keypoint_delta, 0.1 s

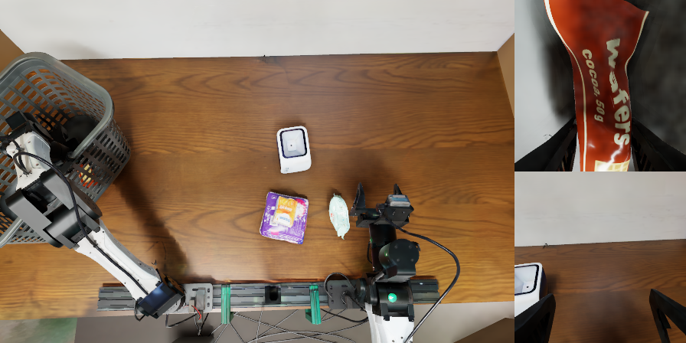R 286 760 210, 4 9 99, 100 -2 -4, 81. L -521 902 325, 0 99 14, 84 -7 54, 43. Camera 944, 0 95 32, 100 0 0

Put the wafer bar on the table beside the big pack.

R500500500505499500496500500 L500500500496501497504500502
